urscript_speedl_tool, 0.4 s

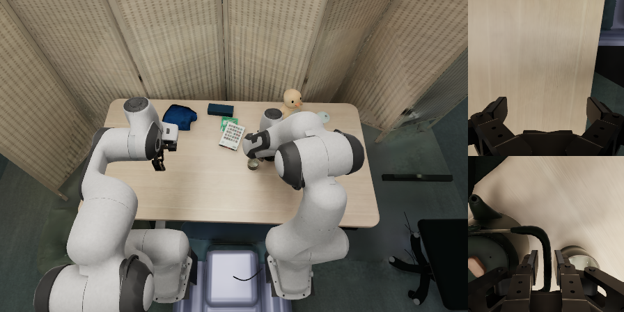R 129 1184 638, -4 100 -4, -62 -5 -78, 19. L -279 937 502, 0 100 1, 3 1 -100, 85. Camera 1245, -1 88 48, 100 1 0

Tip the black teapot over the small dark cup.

speedl(in_tool([0.000, 0.000, 0.001, 0.00, 0.00, 0.00]), a=5) # right
rq_move(198) # right
speedl(in_tool([0.000, 0.000, 0.000, 0.00, 0.00, 0.00]), a=5) # left
rq_move(0) # left
